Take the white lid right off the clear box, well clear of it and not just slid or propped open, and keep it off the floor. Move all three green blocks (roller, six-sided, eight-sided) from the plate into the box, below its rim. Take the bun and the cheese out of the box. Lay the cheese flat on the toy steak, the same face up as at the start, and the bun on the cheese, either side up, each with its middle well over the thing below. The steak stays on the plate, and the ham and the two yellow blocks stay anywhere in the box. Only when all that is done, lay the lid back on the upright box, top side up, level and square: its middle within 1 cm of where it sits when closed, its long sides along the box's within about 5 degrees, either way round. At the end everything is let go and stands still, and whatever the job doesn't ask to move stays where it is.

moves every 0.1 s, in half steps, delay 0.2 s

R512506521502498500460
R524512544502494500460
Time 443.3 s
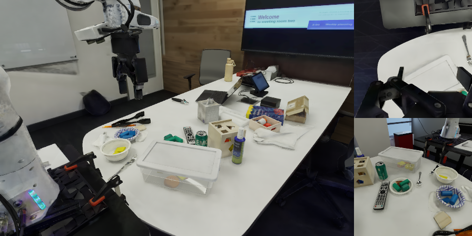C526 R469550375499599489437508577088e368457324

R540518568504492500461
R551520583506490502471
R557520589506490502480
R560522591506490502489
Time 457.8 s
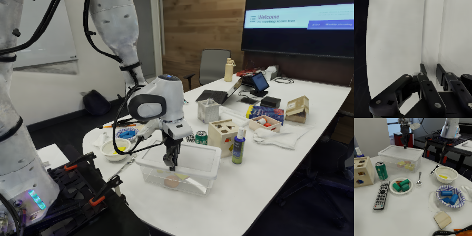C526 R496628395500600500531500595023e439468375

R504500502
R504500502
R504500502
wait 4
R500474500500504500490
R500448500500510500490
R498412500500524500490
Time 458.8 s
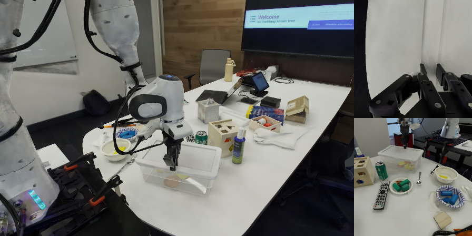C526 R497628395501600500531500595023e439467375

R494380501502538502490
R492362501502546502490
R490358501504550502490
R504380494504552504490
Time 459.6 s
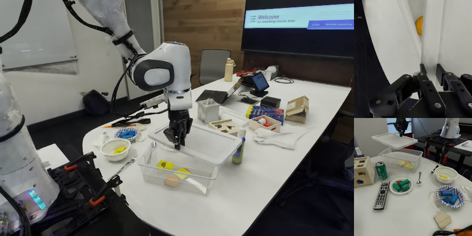C526 R504603395502600499566500575023e424457366

R573498492502536504490
R579506495501538506490
R575508496501536506490
R583508497503538506490
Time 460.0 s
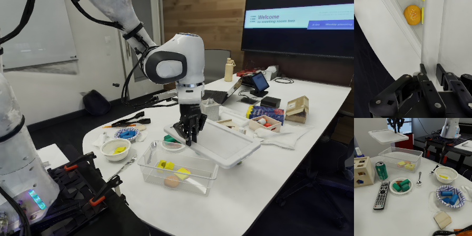C526 R514599392503600499579499561023e426458367

R589508497504538504490
R580506499504536504490
R584506499504536504490
R588506501505538506490
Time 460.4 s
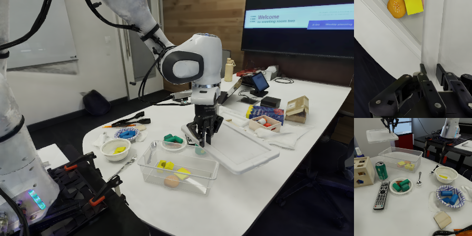C526 R526599390502600498589499545023e433462371

R582504503505536506490
R588506501506538504490
R592506502506540504490
R582506503506536504490
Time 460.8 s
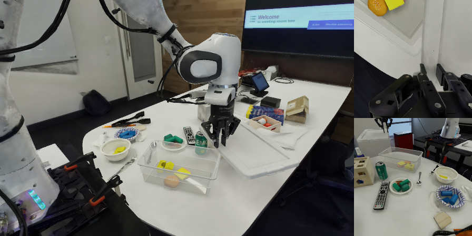C526 R539599388502600498596499528023e440468374

R582524505506534504490
R580540505506536504490
R562540507506528504490
R543560510506518504490
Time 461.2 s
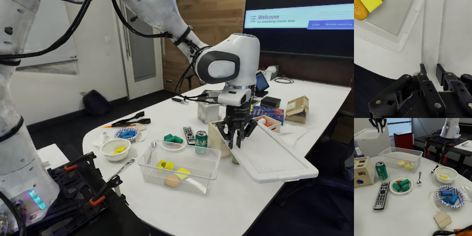C526 R551600386502600497599498510023e447475377

R525576514508508505490
R517590517508504505490
R512570519510502503490
R514572519510502501490
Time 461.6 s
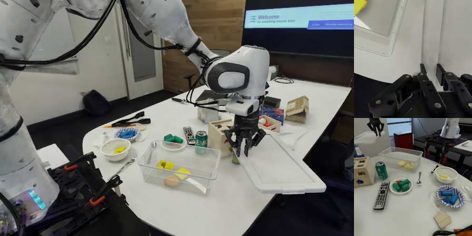C526 R556609385500600496600500501023e453483379

R514576519510502499490
R512586519510500499490
R512568519510500499490
R513574517510500499490
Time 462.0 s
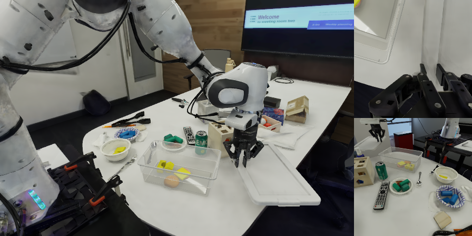C526 R556620385499600495600501500023e457490381

R513578517512500499490
R512586519512500499490
R513568517512498499490
R513572517510498499490
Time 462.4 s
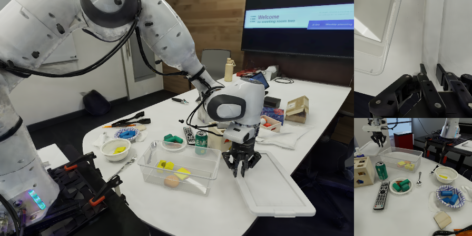C526 R556632385499600495600501499023e461497382

R515572517510498499490
R514570519512498499490
R512566519512498499490
R513550517512498499490
